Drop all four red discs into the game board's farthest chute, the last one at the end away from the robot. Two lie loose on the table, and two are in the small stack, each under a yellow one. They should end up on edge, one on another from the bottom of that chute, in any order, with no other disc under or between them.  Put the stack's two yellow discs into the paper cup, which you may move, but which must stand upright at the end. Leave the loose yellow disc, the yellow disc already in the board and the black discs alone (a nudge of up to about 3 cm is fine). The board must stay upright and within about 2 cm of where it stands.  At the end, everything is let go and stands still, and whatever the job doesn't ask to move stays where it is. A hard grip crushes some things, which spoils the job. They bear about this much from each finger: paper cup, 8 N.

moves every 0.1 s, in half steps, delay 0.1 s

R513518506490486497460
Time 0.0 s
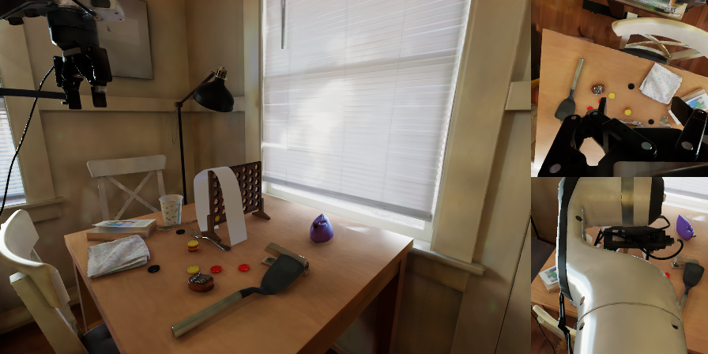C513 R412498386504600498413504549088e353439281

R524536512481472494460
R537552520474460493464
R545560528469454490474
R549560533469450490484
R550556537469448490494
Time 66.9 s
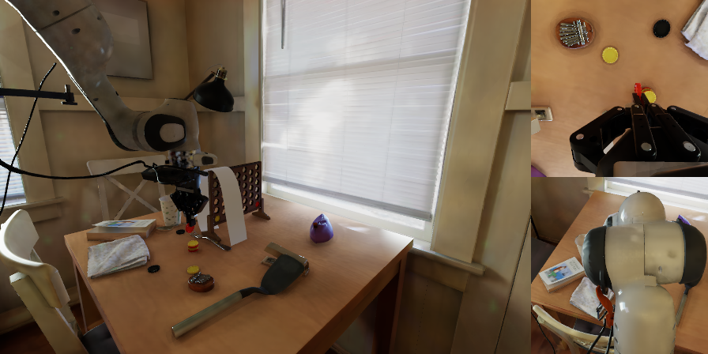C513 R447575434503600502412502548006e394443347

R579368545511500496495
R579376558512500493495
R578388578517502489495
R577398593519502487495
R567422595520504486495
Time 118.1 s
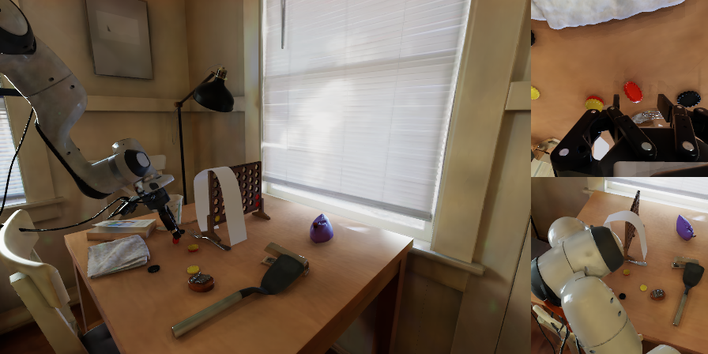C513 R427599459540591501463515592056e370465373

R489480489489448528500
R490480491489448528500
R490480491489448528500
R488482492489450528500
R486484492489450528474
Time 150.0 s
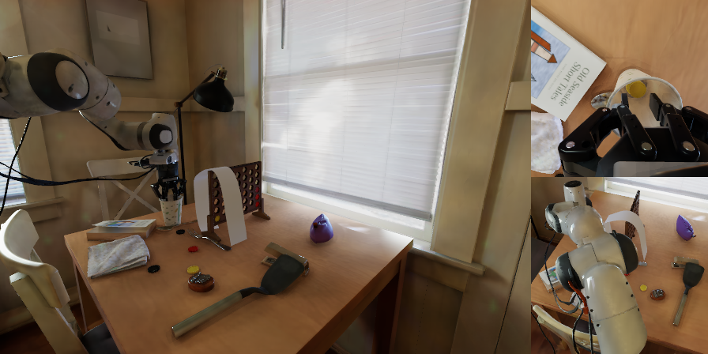C513 R407586497500600499572501570036e385484384

R500412496
R503410469499500503512
R508414442502500506512
R511444410505500509509
R514470388509500512500
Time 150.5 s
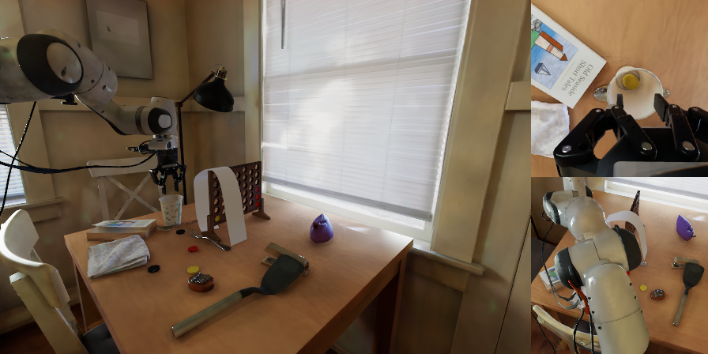C513 R408572496498600502572500570048e385476380

R510490372509500514500
R503498392506500511500
R500502391509500512500
R499502394511500513500
R503504388514500516500
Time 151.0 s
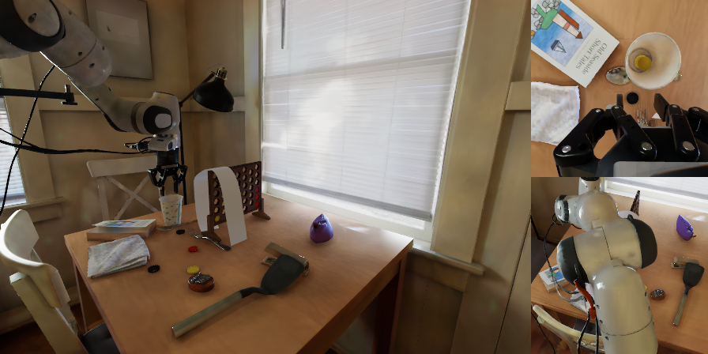C513 R412570481491599508572501570048e387460369

R504500407511500513500
R515502409514500514500
R522506411517500517500
R530512408520500520500
R525510424516500513500
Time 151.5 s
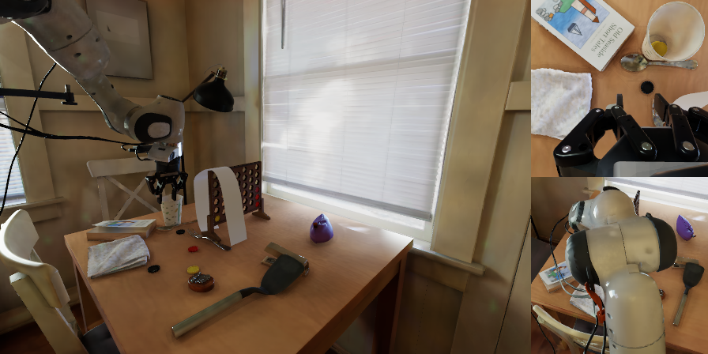C513 R415573467480596518572502570048e391451359

R534512430518500515500
R536516437521500518500
R541520438525500521500
R556526439525500523500
R565530444526500524500
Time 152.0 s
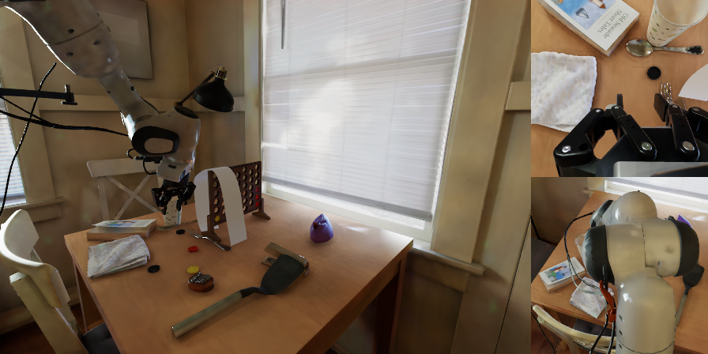C513 R423578455468590530572502570048e397448353

R560528454524498523500
R558534461524498525500
R559540469525498527500
R553542476525498527500
R554550484525498527500
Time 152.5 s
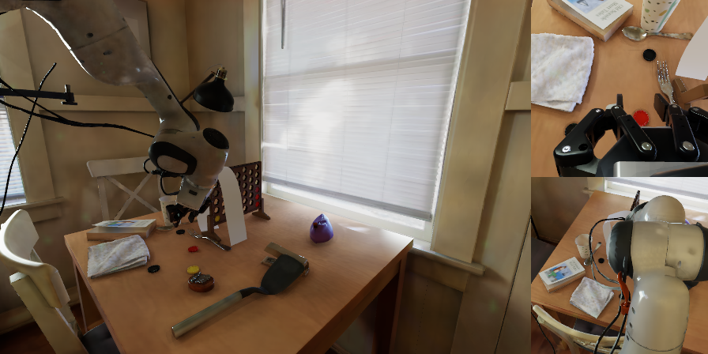C513 R435583444456578544572501569048e408450350

R549550495524498525500
R543550501521498522500
R534544506518498519500
R519540516512498515500
R506536523508498510500
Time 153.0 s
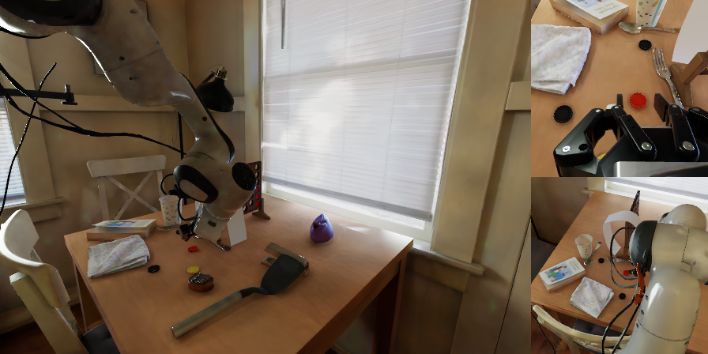C513 R444591439447566554572501570048e420457350

R499532526505498507500
R495526525502498506500
R497524520
R501524519
R500526517
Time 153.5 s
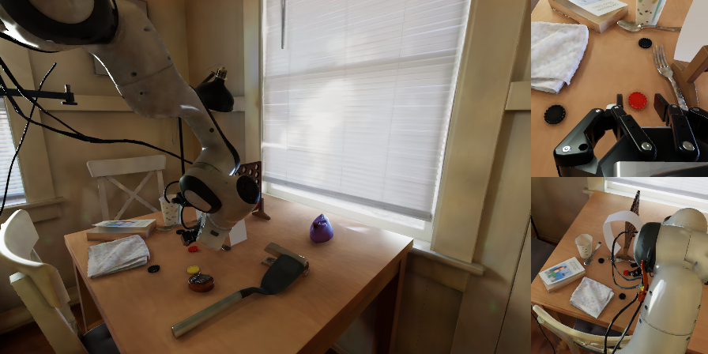C513 R443596441445563555571501570048e423462352

R502526516
R501522515
R503518514
R504514511
R506512511
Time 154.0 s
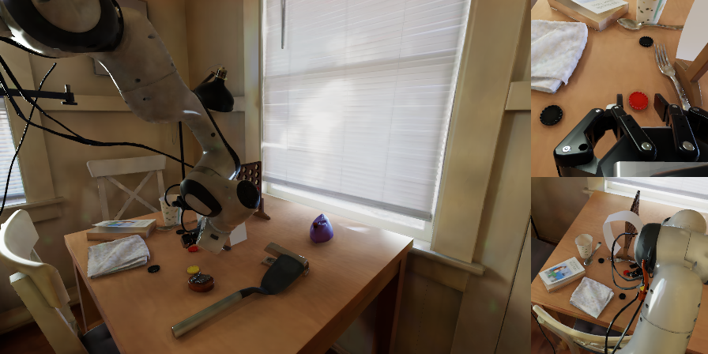C513 R442598442445563555571501570048e424464353

R506510511
R506510511
R503510509
R500508506
R499506503
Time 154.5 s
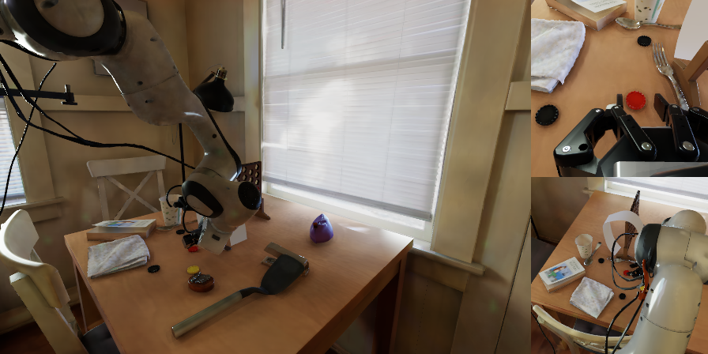C513 R443599443445563555571501570048e425465353

hold
hold
hold
hold
hold
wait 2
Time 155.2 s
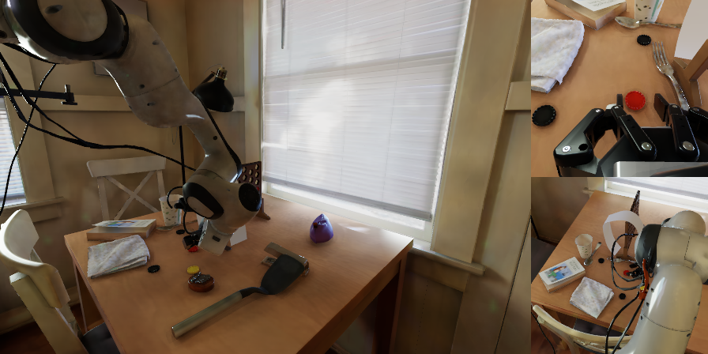C513 R443600443444562555571501570048e425466354

hold
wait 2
R494504502
R490510508
R487516511
R487520511
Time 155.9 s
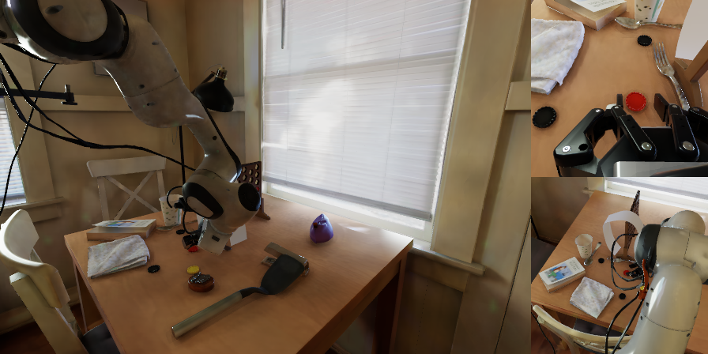C513 R442600444444562555571502570048e425466354

R488524513
R493522511
R498524511
R500524513
R501524515
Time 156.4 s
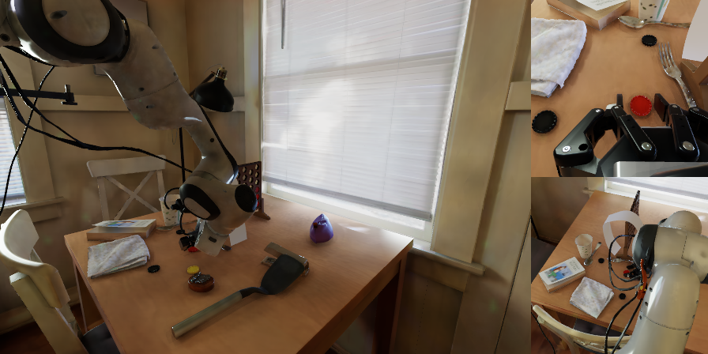C513 R440602444444563554570503571048e425467355

R502522512
R502518512
R504514511
R504512511
R504510511
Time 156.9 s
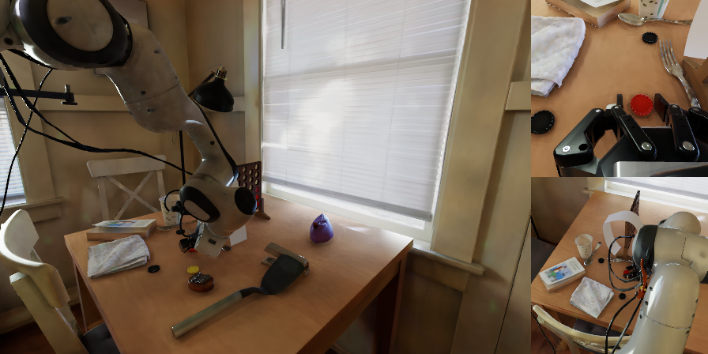C513 R439603445444563554571503571048e425468356

R503510507
R501508504
R503504501
hold
hold
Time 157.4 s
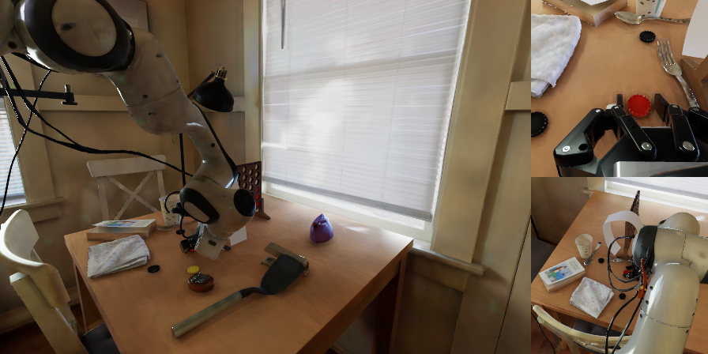C513 R440605446444563554571502570048e426469357

hold
hold
R501498497503500501460
R499498498503500501460
R499500498501500502460
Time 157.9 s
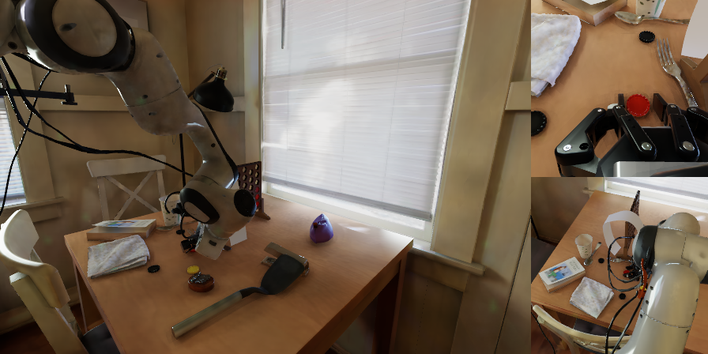C513 R440605446445563555571501570040e426469357

R497500497501500502466
R497502497500500500469
R497502497500500500469
R497502497500500500469
R497502497
R497502497
R497502497
R497502497
R493478498496498495490
R491454499492496490490
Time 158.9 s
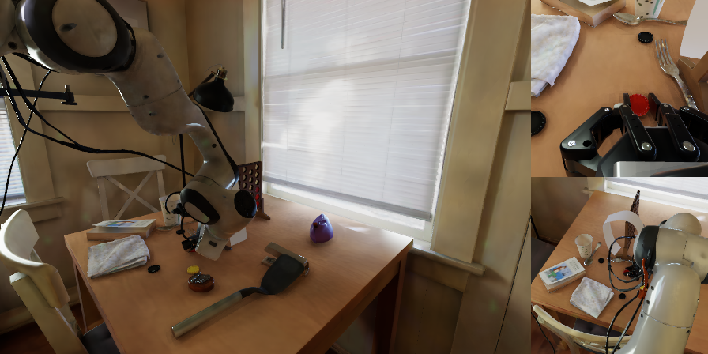C513 R440605446445562556571501570031e426469356

R488450502483492477490
R486448503475488462490
R480452503468486454490
R477458502465488451490
R480464499464488449490
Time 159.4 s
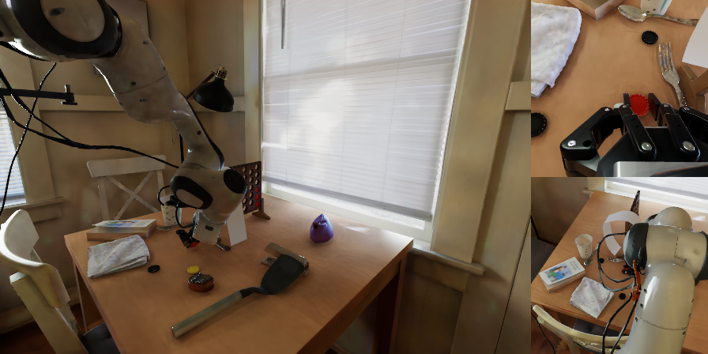C513 R439601448453575546567496574031e419464358

R486470497466490449490
R490472495467490451490
R492474496469492450490
R495474498469492450490
R496472500470492449490
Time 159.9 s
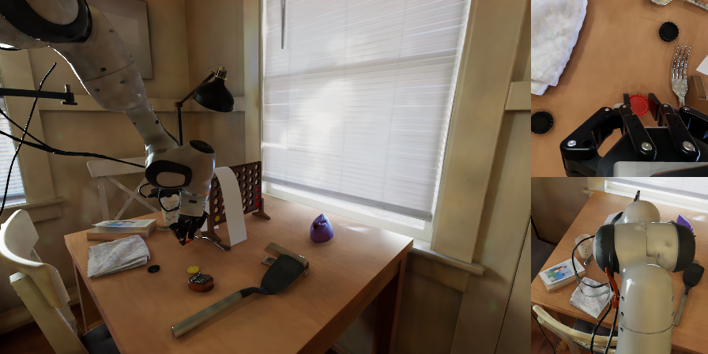C513 R435600449475594525557493582031e403458363

R494470502473492450490
R494470507473492450490
R493470509475492450490
R493474511474492448490
R494480513472492448490
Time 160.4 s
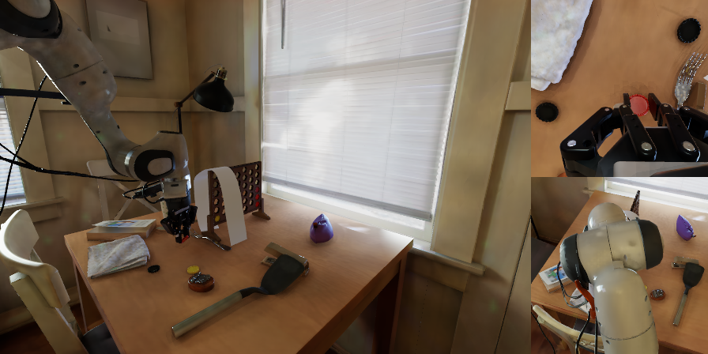C513 R432598449503600506548493588031e386458368

R495484515472492448490
R498482522472490448490
R500480528473490446490
R500478534473490444490
R497478537475490443490
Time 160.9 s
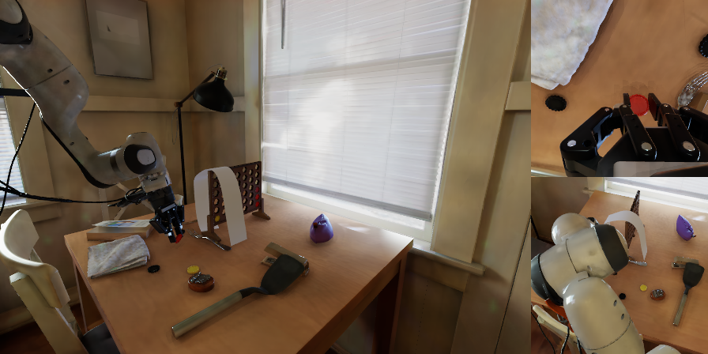C513 R428598449531594489538498592031e369463372

R493484543479492450490
R493488545486494456490
R497490544491496465490
R504488539493496470490
R508486533498498477490
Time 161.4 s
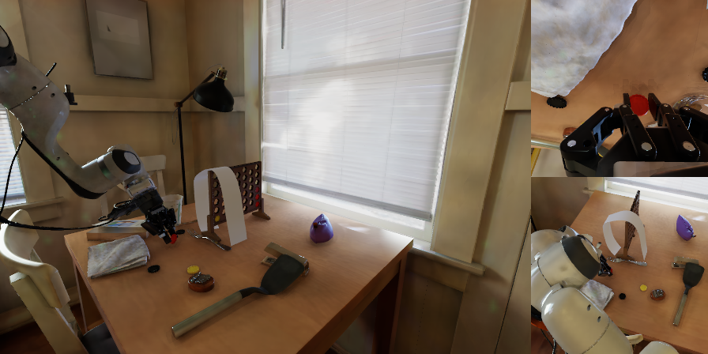C513 R423600452551583480533503595031e356473376

R511484530499500481490
R512484526503500484490
R511486524503500486490
R508486522504500488490
R508486521505500490490
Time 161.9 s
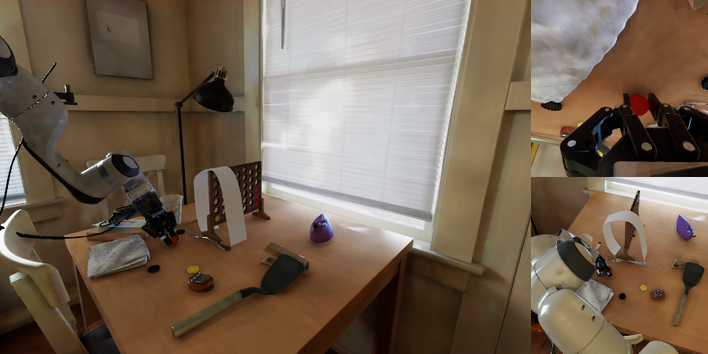C513 R424602453555581478532504595031e354477378

R508486521505500490490
R508486521505500490490
R508486521505500490490
R508486521505500490490
R505486519503500490490
R504486516502500493490
R501488508
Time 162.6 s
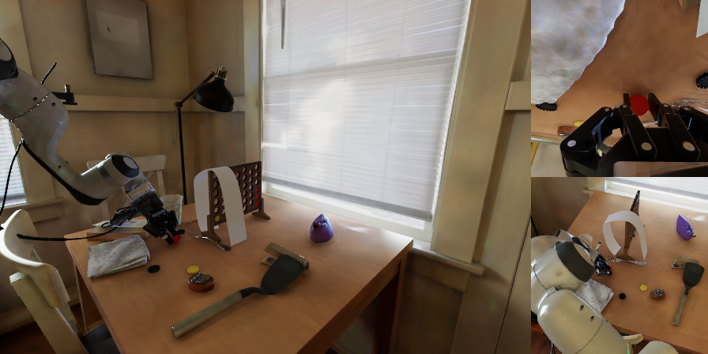C513 R425602455558579480532501595031e354478378

R499490503
R499492498
R499494496
R499498496
R499498496
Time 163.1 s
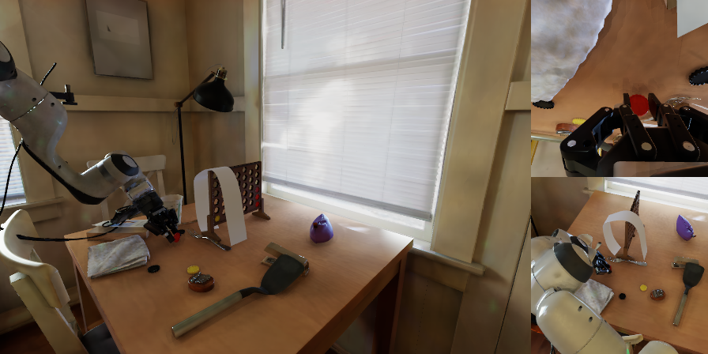C513 R425601456559578480532500595031e353479378

R499498496
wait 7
R497502497
R497506497
R497510497
R497512497
R497512497
R497512499
R497512499
R497512499
R498510501
R501508502
R501506504503500501517
R503506503503500501517
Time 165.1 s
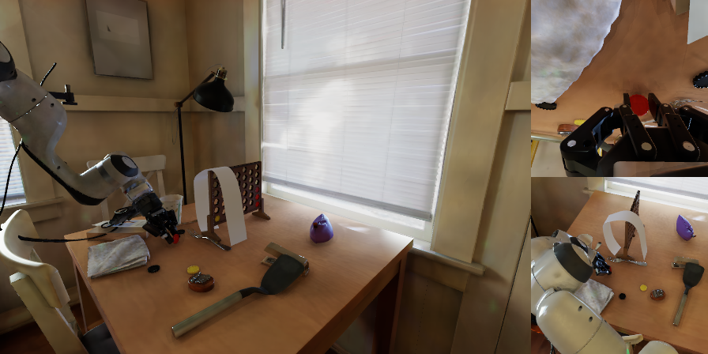C513 R424602455559578479532501595031e353479378

R503506503503500501517
R501504504503500501510
R501504504
hold
hold
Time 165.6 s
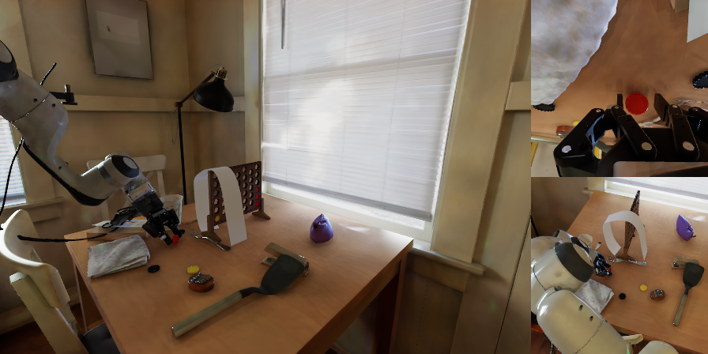C513 R425602455559578480532501595048e353479379

hold
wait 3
R500486500496486506508
R500472500494472513508
R499468498490458519506
R502462493487452522500
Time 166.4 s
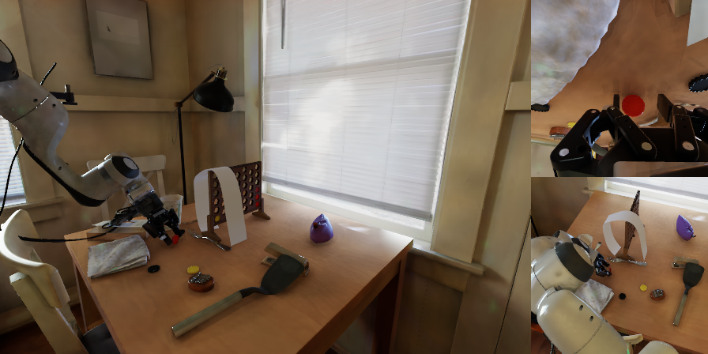C513 R425602457558580483525502597056e354478378

R498464490486450525500
R495468487486448526500
R493472488486448526500
R493476486486448525500
R493476486486448525500
